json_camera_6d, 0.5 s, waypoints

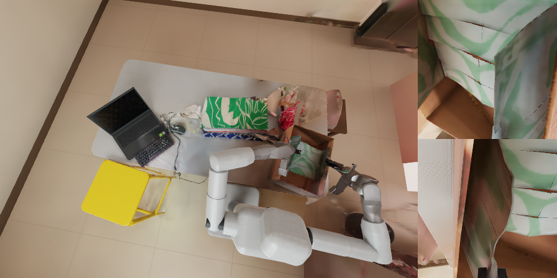R 724 131 1004, 5 -31 95, -97 -25 -3, 9. L 530 71 1017, 65 6 76, -73 -21 64, 9. Camera 1251, 0 -28 -96
{"right": {"position": [0.724, 0.131, 1.004], "rotation": [-0.249, 0.917, 0.312, -0.967, -0.251, -0.032], "gripper": 0.009}, "left": {"position": [0.530, 0.071, 1.017], "rotation": [-0.200, 0.975, 0.094, -0.735, -0.213, 0.644], "gripper": 0.009}}

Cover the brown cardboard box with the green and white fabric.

{"right": {"position": [0.723, 0.137, 1.016], "rotation": [-0.249, 0.924, 0.292, -0.967, -0.252, -0.028], "gripper": 0.000}, "left": {"position": [0.533, 0.070, 1.027], "rotation": [-0.205, 0.974, 0.095, -0.731, -0.217, 0.647], "gripper": 0.000}}
